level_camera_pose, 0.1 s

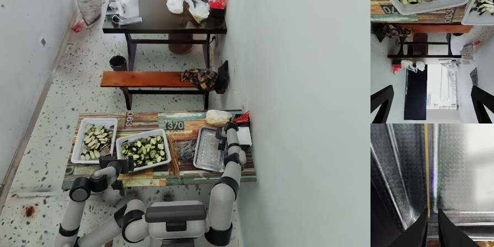R 266 1281 648, 6 97 23, -98 1 22, 11. L -275 873 345, -2 63 78, -100 -1 -1, 89. Camera 1310, 1 86 51, 100 -1 0
R567820412506597523402501522011 L431718336498563578400499499089

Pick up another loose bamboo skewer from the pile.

R566820412506597524402501521012
